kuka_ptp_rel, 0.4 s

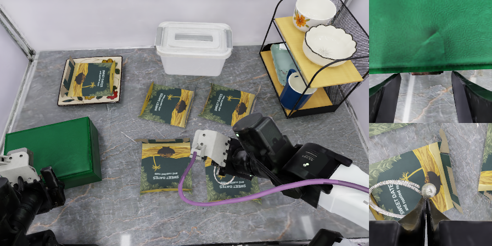R joints 43 67 45 -31 -4 -36, 217 -112 128, 39 47 -79, 92 -25 31, 3. L joints 14 8 13 -43 0 0, 164 346 76, 77 19 -62, 24 -97 0, 58. Camera -2 -8 707, 49 1 -87, 0 -100 -1

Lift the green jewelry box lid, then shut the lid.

R: PTP_REL {A1 2.87, A2 4.87, A3 1.46, A4 6.67, A5 -2.90, A6 -6.30}
R: GRIP(0.0)
L: GRIP(56.5)
